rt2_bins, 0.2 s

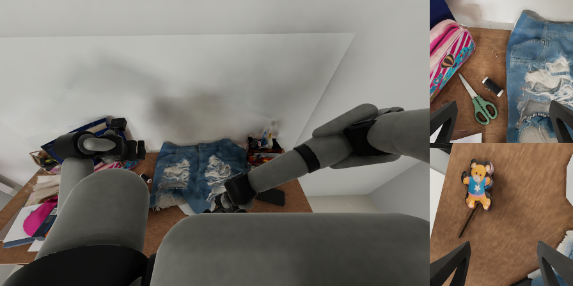R 251 6 90, -7 -5 -100, 88 47 -8, 64. L 433 375 236, 58 8 -81, 13 -99 -1, 89. Base. Camera 62 60 674, 69 0 -72, 0 -100 -1

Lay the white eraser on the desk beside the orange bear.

0 149 115 130 130 124 147 70 128 128 128 128 128 128 3 128 128 128
